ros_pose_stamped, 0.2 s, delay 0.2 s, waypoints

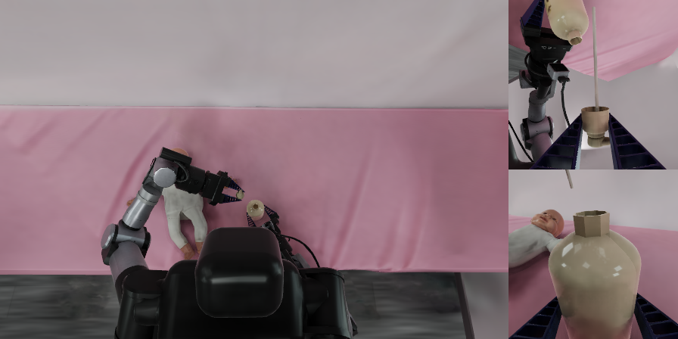R 310 -58 65, 85 51 -10, 52 -86 0, 73. L 319 -4 290, -15 -82 -56, 88 -36 30, 30. Camera 79 -49 1236, 34 -1 -94, -1 -100 0
right_pose: {position: {x: 0.3105, y: -0.0585, z: 0.0654}, orientation: {x: -0.713, y: -0.198, z: -0.648, w: 0.180}}
right_gripper: {position: 0.0733}
left_pose: {position: {x: 0.3192, y: -0.0039, z: 0.2901}, orientation: {x: 0.770, y: 0.433, z: -0.298, w: 0.362}}
left_gripper: {position: 0.0302}

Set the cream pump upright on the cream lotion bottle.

right_pose: {position: {x: 0.3104, y: -0.0586, z: 0.0650}, orientation: {x: -0.714, y: -0.199, z: -0.648, w: 0.178}}
right_gripper: {position: 0.0330}
left_pose: {position: {x: 0.3092, y: -0.0490, z: 0.3006}, orientation: {x: 0.660, y: 0.538, z: -0.391, w: 0.351}}
left_gripper: {position: 0.0000}
